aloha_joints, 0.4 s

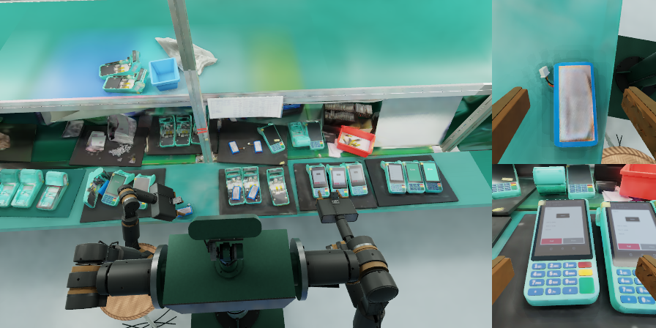R joints 69 -86 69 136 -27 -49 -157, 357 -422 85, 93 1 -36, 1 -100 0, 72. L joints -100 -97 119 -143 -31 128 24, 333 217 55, 10 -55 -83, -98 -19 0, 53. Camera -166 -34 1179, 53 -3 -85, -5 -100 0
[-1.747, -1.690, 2.081, -2.503, -0.548, 2.226, 0.415, 0.74, 1.196, -1.500, 1.208, 2.378, -0.475, -0.855, -2.744, 1.00]

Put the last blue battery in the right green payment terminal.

[-1.699, -1.682, 2.104, -2.497, -0.491, 2.175, 0.443, 0.81, 1.196, -1.500, 1.208, 2.378, -0.475, -0.855, -2.744, 1.00]
